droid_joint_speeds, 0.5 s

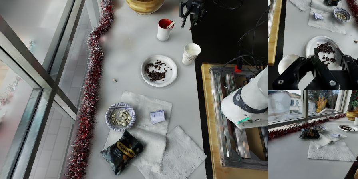R joints -47 18 -25 -117 32 89 5, 252 -336 257, 20 72 -66, 98 -8 21, 40. Camera 451 331 851, 4 -46 -89, -100 -9 0

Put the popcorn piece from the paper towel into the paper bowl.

[0.17, -0.10, 0.12, -0.06, 0.00, 0.20, 0.07, 0.55]
